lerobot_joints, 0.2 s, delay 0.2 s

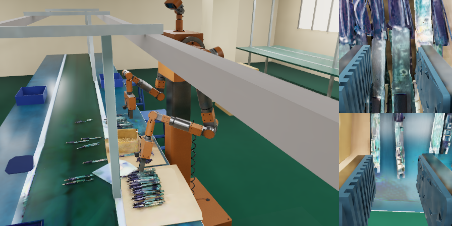R joints 98 -85 -91 -120 6 127 6, 240 -290 143, 1 0 -100, -2 -100 0, 25. L joints -73 -95 130 -114 35 95 -20, 326 276 58, 31 20 -93, -16 -95 -26, 27. Torso joints 261. Base. Camera 680 1628 878, -33 -88 -34, -93 36 0
{"right_j1.pos": 98.2, "right_j2.pos": -85.4, "right_j3.pos": -91.4, "right_j4.pos": -119.6, "right_j5.pos": 6.2, "right_j6.pos": 127.1, "right_j7.pos": 5.5, "right_grip.pos": 29, "left_j1.pos": -73.4, "left_j2.pos": -95.2, "left_j3.pos": 130.4, "left_j4.pos": -113.7, "left_j5.pos": 34.9, "left_j6.pos": 94.7, "left_j7.pos": -19.7, "left_grip.pos": 30, "t1.pos": 261.0, "forward.pos": 0.0, "left.pos": 0.0, "turn_left.pos": 0.0}

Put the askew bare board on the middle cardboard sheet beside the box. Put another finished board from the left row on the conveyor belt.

{"right_j1.pos": 98.2, "right_j2.pos": -85.4, "right_j3.pos": -91.4, "right_j4.pos": -119.6, "right_j5.pos": 6.2, "right_j6.pos": 127.1, "right_j7.pos": 5.5, "right_grip.pos": 29, "left_j1.pos": -73.0, "left_j2.pos": -95.2, "left_j3.pos": 129.5, "left_j4.pos": -111.8, "left_j5.pos": 34.9, "left_j6.pos": 92.2, "left_j7.pos": -21.8, "left_grip.pos": 30, "t1.pos": 261.0, "forward.pos": 0.0, "left.pos": 0.0, "turn_left.pos": 0.0}
